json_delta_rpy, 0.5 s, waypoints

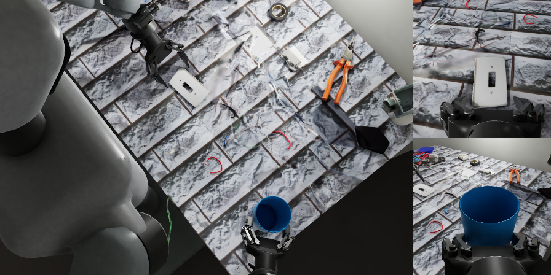R 259 -323 113, 62 52 -58, 64 -77 0, 79. L 332 149 10, 10 -64 -76, -99 -15 -1, 89. Camera 106 -268 1149, 15 18 -97, 78 -63 0

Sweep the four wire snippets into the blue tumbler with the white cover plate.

{"right": {"position": {"x": 0.0, "y": 0.0, "z": 25.0}, "rotation": {"roll": -0.2, "pitch": -0.3, "yaw": 0.3}, "grip": 0.43}, "left": {"position": {"x": -0.1, "y": -0.1, "z": 0.1}, "grip": 0.95}}
